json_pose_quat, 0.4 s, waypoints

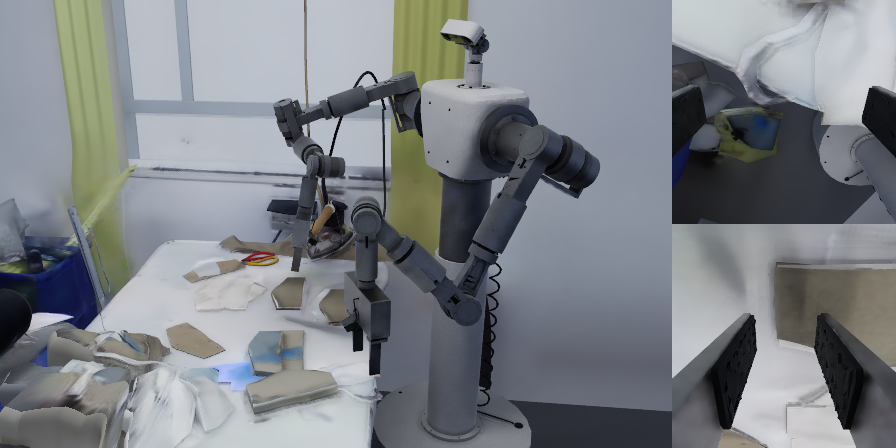R 458 -191 55, 16 -5 -99, 37 93 1, 32. L 479 422 87, -1 1 -100, -3 -100 -1, 94. Camera 978 1620 872, -32 -88 -34, -94 34 0
{"right": {"position": [0.458, -0.191, 0.055], "rotation": [0.084, 0.188, 0.979, -0.012], "gripper": 0.032}, "left": {"position": [0.479, 0.422, 0.087], "rotation": [0.004, -1.000, 0.013, 0.004], "gripper": 0.094}}

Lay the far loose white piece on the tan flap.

{"right": {"position": [0.602, -0.222, 0.068], "rotation": [0.113, 0.169, 0.979, -0.018]}, "left": {"position": [0.477, 0.422, 0.086], "rotation": [0.004, -1.000, 0.013, 0.005]}}
